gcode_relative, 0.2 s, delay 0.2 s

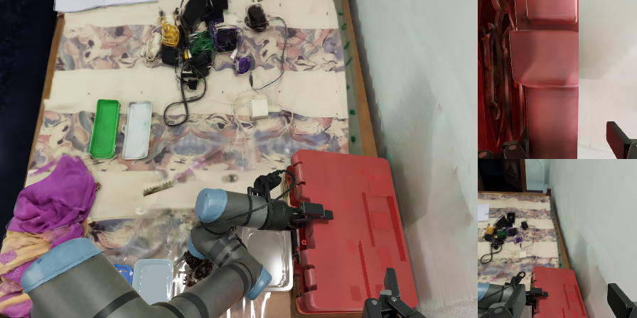R 256 -225 727, 81 -18 -56, -14 -98 11, 88. L 482 -235 160, 2 -90 -43, 3 -43 90, 78. Camera 195 -25 1153, 42 -1 -91, -1 -100 0

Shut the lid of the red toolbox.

T2 G91 G1 X-0.3 Y5.0 Z-7.8 A0.0 B0.1 C0.0 S79.5
